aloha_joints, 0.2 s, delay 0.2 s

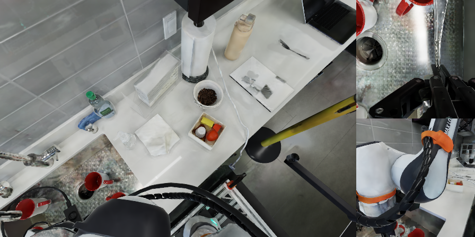R joints 7 22 39 -138 -33 150 -13, 316 360 29, 2 -5 -100, -100 8 -2, 7. Camera 229 -60 849, 26 -21 -94, -61 -79 0
[0.124, 0.379, 0.678, -2.411, -0.574, 2.616, -0.224, 0.08]

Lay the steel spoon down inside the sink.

[0.271, 0.607, 0.525, -2.261, -0.725, 2.695, -0.111, 0.00]
